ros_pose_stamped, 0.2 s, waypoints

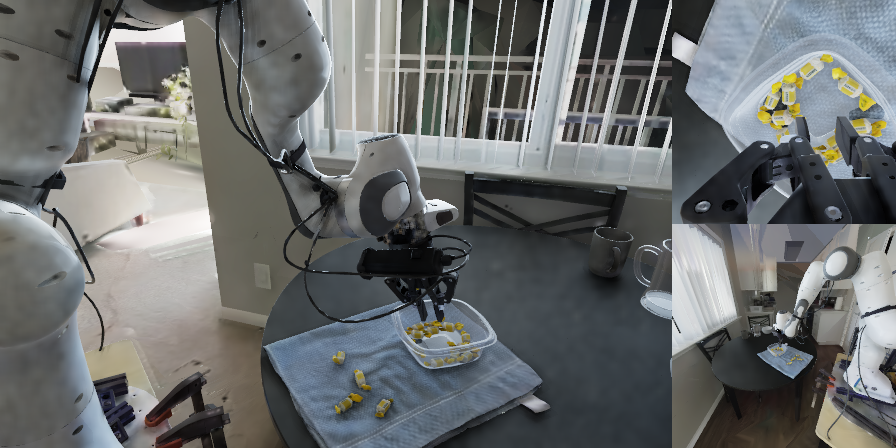R 596 -35 105, 24 -21 -95, -44 85 -30, 25. Camera 62 -502 602, 51 75 -42, 82 -57 0
pose: {position: {x: 0.5963, y: -0.0349, z: 0.1054}, orientation: {x: -0.242, y: 0.956, z: -0.135, w: 0.094}}
gripper: {position: 0.0246}

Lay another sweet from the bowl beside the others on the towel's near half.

pose: {position: {x: 0.6098, y: -0.0383, z: 0.1084}, orientation: {x: -0.239, y: 0.954, z: -0.156, w: 0.087}}
gripper: {position: 0.0253}
